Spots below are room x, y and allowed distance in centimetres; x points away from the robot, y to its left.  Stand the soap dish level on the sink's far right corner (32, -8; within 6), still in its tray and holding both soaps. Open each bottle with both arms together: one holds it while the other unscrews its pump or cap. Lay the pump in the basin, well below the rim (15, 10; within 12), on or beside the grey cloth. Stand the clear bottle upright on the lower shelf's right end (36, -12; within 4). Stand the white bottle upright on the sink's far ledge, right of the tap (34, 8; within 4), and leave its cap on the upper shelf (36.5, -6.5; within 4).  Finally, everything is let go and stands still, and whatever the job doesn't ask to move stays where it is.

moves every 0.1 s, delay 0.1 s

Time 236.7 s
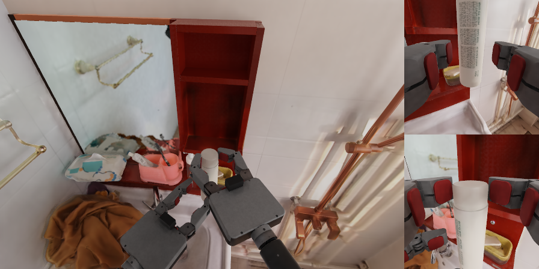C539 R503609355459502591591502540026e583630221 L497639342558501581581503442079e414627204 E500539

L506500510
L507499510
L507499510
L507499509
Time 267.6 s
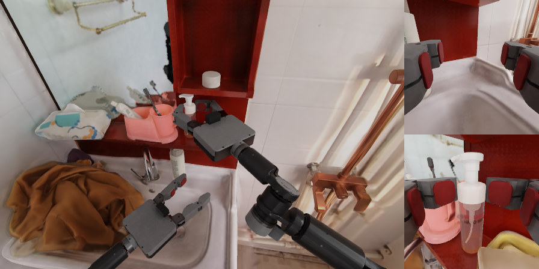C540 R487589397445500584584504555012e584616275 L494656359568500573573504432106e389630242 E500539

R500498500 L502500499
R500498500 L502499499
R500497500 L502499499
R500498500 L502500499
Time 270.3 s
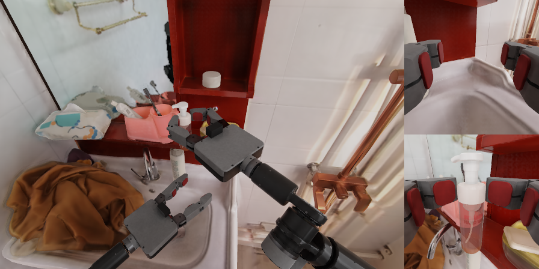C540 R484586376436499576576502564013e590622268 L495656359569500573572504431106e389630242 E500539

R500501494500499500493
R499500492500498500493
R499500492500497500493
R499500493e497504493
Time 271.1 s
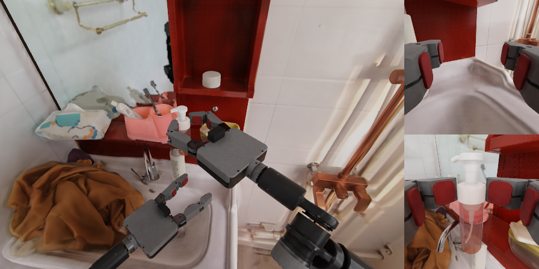C540 R484586370432500573573503568013e592623266 L495656359569500573572504431106e389630242 E500539

R499500495500499500493
R499500496
R500500497500499500493
R499501497
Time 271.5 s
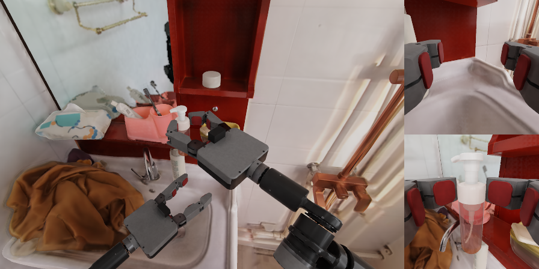C540 R483585368431499572572503569013e592624266 L495656359569500573572504431106e389630242 E500539

R499501497500499500493
R500500497
R500500497
R500500497500499500493
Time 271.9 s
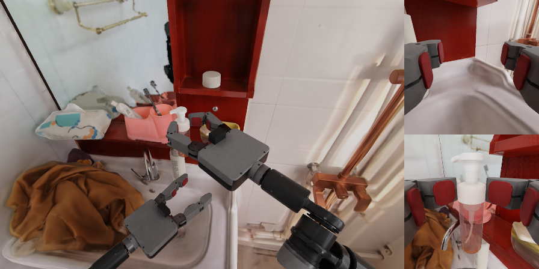C540 R483585367430500571571503570013e593624266 L495656359569500573572504431106e389630242 E500539

R500501498
R500501498
R499500498
R499500498500499500493
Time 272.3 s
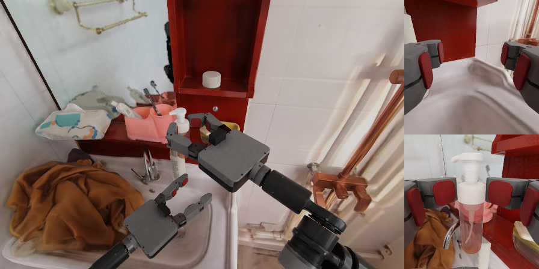C540 R483585366429500571571503571013e594624265 L495656359569500573572504431106e389630242 E500539

R500501498
R500501497
R500500497
R500500498500499500493
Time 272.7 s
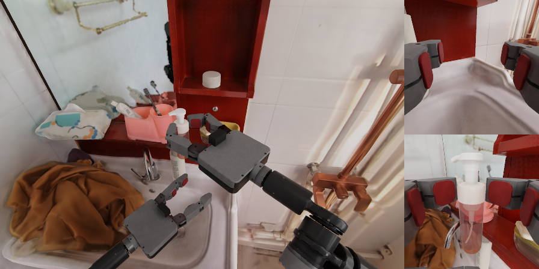C540 R483585365429500570570503571013e594624266 L495656359569500573572504431106e389630242 E500539

hold
hold
hold
hold
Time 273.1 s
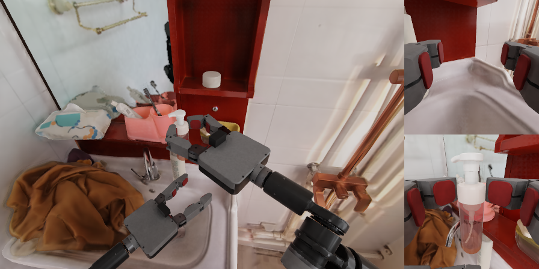C540 R482586364428500569569503572013e596624265 L495656359569500573572504431106e389630242 E500539

hold
R506503502e506501499
R522509507499502502493e520504494
R541516510499503504493e537505488
R554520509499502504493e552503482
R558520503499501503493e559497479
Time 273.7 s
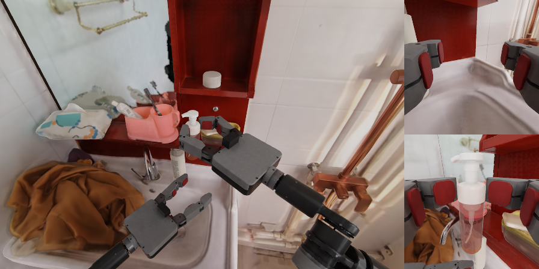C540 R494589367429497571570507571013e607624262 L495656359569500573572504431106e389630242 E500539

R554515493501499501493e561491478
R544512483501496499493e558484479
R531510478501494498493e550481482
R519507478500494497493e537482487
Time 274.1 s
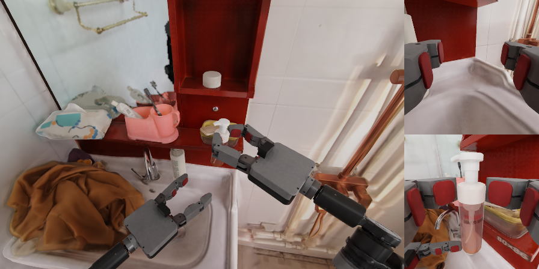C540 R514593363427495568567509573013e630621254 L495656359569499572572504431106e389630242 E500539

R510507485500496497493e522488493
R503502493e508495497
R501502500
hold
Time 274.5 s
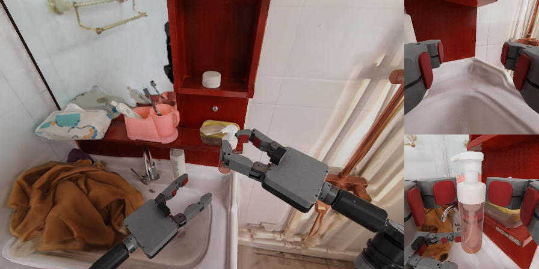C540 R518594358423496564564507577013e639616251 L495656359569499572572504431106e389630242 E500539

hold
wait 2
R504498500e502499499
R512493501501499501493e507496496
R520486500502498502493e512492493
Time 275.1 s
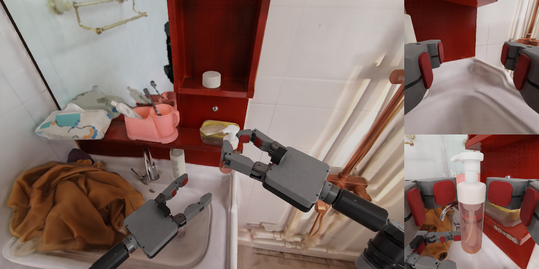C540 R520594358423496564564506577013e640615251 L495656359569499572572504431106e389630242 E500539

R526485497503497501493e515489490
R528487492502496499493e517487488
R528492488501495497493e517485488
R525497484501494495493e516485488
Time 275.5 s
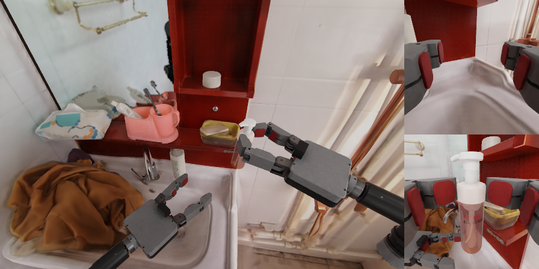C540 R530587355420493559559505581013e646611247 L495656359569500572572504431106e389630242 E500539

R520501483499494495493e514486490
R516504486499495495493e510488493
R510504491499497497493e506493495
R504502497e502498498
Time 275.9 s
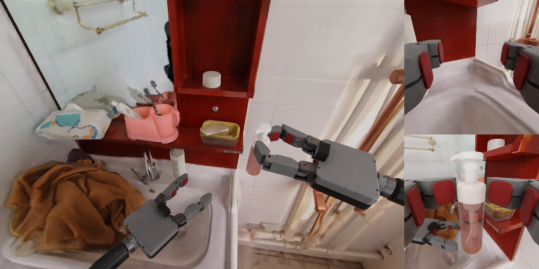C540 R538587349415499552552502585013e651605243 L495656359569499572572504431106e389630242 E500539

hold
hold
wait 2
L503499498500501500500e498500502
L510495495499504499500e499500502
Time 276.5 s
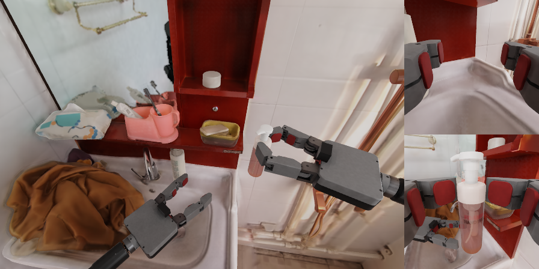C540 R538587348414499552552503585013e652605243 L495656358569500572572504431106e389630242 E500539

L520490490498506498500e501500502
L528485485497508498500e502500502
L534480481496510497500e502500503
L536477479495510497500e503500504
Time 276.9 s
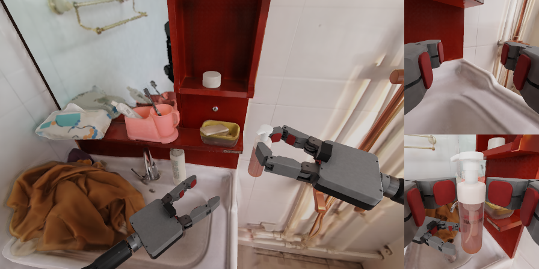C540 R538587348414499552552503585013e652605243 L505652353576501565565498424106e390630243 E500539

L536476476494510498500e504500504
L534476476493510499500e505500504
L529476479493509500500e506500505
L523475484493506501500e506500505
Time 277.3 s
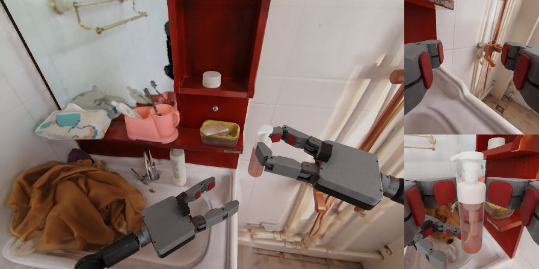C540 R538587348414499552552503585013e652605243 L520643343585505553553489416106e391630245 E500539

L515476490492503502500e506500506
L507477496493500503500e505499507
L499475504493497501500e506499507
L492473511493494501500e506499506
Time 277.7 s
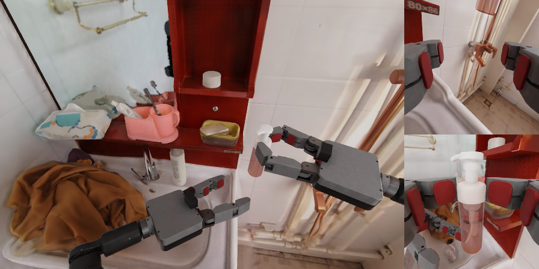C540 R538587348414499552552503585013e652605243 L525633340586514549551479417106e394629247 E500539

L484472517492491500500e507499506
L477469522492488498500e506499506
L471469525493487496500e505499505
L467469525494486495500e505499504
